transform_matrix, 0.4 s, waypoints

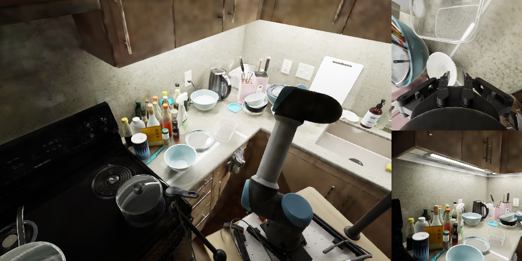R 600 -548 74, 38 -22 -90, -78 45 -44, 35. Camera -192 521 920, 69 -33 -65, -43 -90 0
matrix: -0.501 -0.780 0.376 0.600 -0.866 0.450 -0.219 -0.548 0.001 -0.435 -0.900 0.074; gripper: 0.035

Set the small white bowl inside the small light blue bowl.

matrix: -0.500 -0.780 0.376 0.607 -0.866 0.450 -0.218 -0.551 0.000 -0.435 -0.901 0.060
